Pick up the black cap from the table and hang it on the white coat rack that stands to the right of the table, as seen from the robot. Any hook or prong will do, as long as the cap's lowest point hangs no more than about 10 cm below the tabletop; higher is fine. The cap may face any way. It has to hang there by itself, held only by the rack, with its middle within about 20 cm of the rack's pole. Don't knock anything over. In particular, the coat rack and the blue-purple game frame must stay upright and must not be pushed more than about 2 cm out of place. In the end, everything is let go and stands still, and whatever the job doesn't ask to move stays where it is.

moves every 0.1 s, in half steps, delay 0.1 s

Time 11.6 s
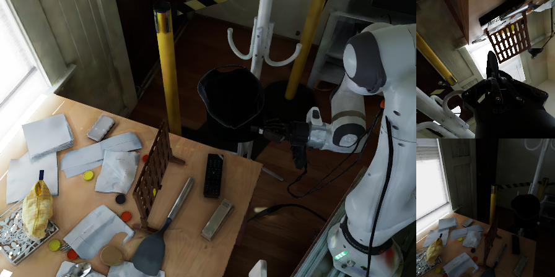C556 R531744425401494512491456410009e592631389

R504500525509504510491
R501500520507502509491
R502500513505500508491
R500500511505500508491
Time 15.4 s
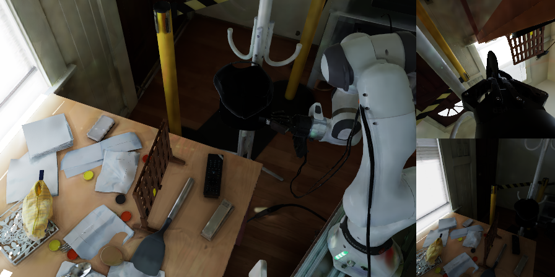C556 R542766450402489514491462408008e592659413

R501510503
R501510503
R501510503
R501510503
R501508503
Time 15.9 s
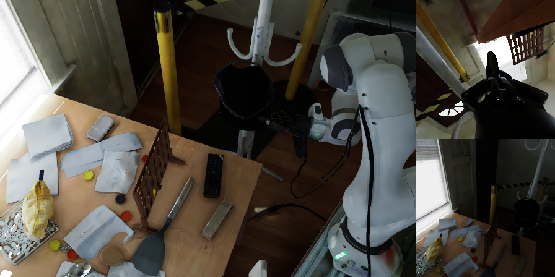C556 R542766451402488514491461408008e592660413

R500506500
hold
hold
hold
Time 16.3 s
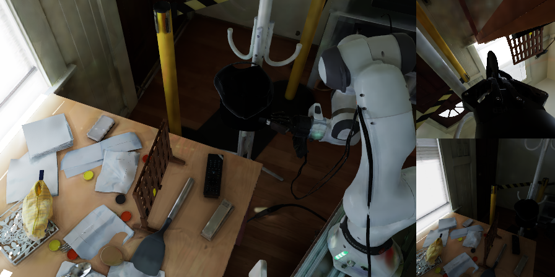C556 R542767451402488513492460409008e591661414

R498500499501500498540
R500500500501500498540
R500502500501500498540
R500502500501500498540
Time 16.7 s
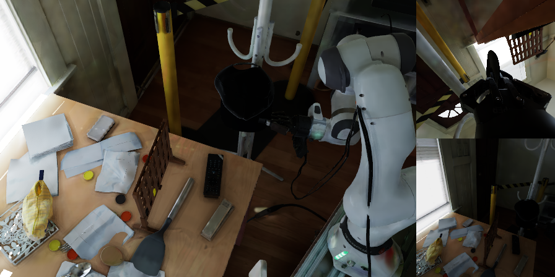C556 R542767451402488513493460409023e591661414

R520500492501500498540
R537498486501500498540
R548496479501500498540
R549492475500500500534
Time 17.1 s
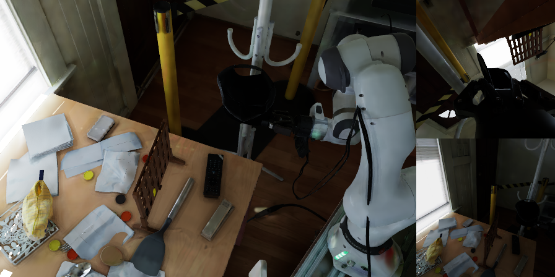C556 R544767451401490513492460409058e591661414

R543490475499500502526
R536490477501500503517
R530490477503500503508
R525490477e508500501
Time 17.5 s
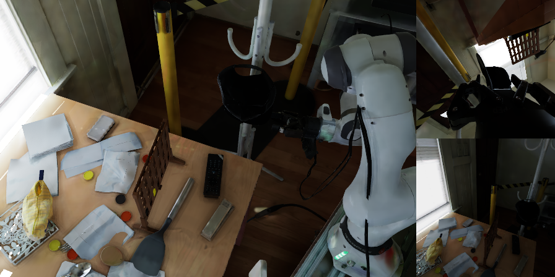C556 R550767449401491513492459409088e593661414

R523490478e506502502
R523492478
R519494477
R513496477
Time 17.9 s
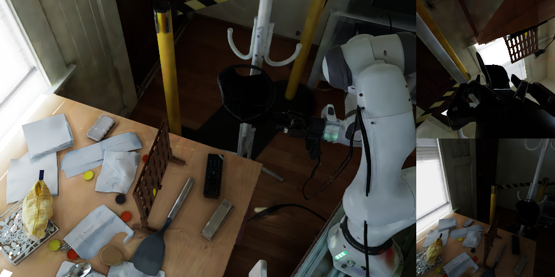C556 R554767449401490514491459409088e594661414

R507496479
R504496482
R502496484
R502496484
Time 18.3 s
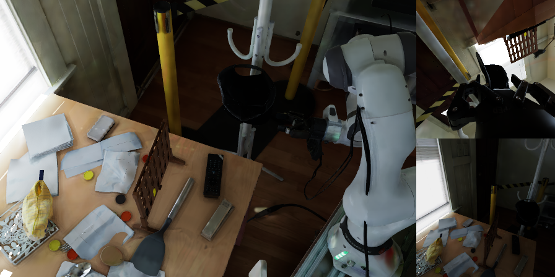C556 R555766448401490514491459409088e594661414

R503496486
R503498491
R503498497
hold
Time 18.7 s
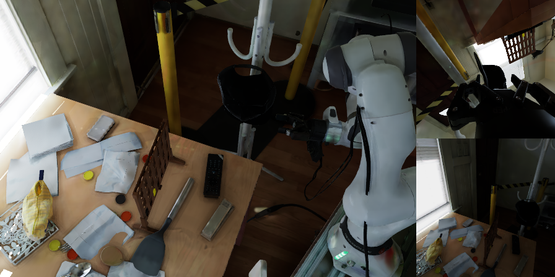C556 R555766446401489513492460408088e594661414

hold
hold
hold
hold
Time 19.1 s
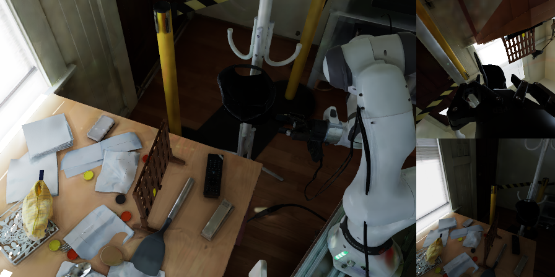C556 R555766446401489513492461408088e594661414

hold
hold
hold
hold
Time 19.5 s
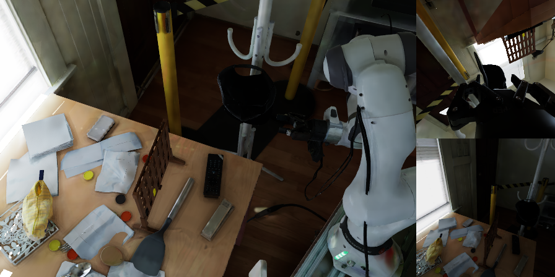C556 R555766446401489513492461408088e595661414

hold
hold
hold
hold
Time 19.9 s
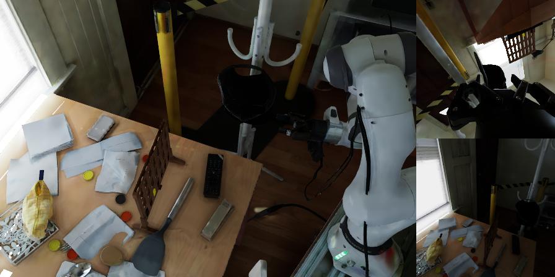C556 R555766446401489513492461408088e595661414

done
